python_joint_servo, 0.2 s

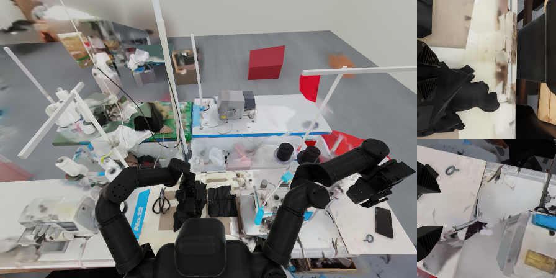R joints 45 -156 85 -46 42 -89 -90, 229 -669 366, 6 -16 -99, 95 30 1, 42. L joints 43 158 43 -111 33 -34 -60, 272 58 138, -32 -1 -95, 1 100 -1, 12. Camera -52 -39 1123, 66 0 -75, -4 -100 -3
right.servo_j([0.779, -2.714, 1.488, -0.804, 0.737, -1.560, -1.570])
right.gripper.move(0.042)
left.servo_j([0.756, 2.760, 0.759, -1.932, 0.574, -0.593, -1.049])
left.gripper.move(0.012)

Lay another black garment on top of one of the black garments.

left.servo_j([0.762, 2.762, 0.758, -1.931, 0.571, -0.592, -1.048])
left.gripper.move(0.000)
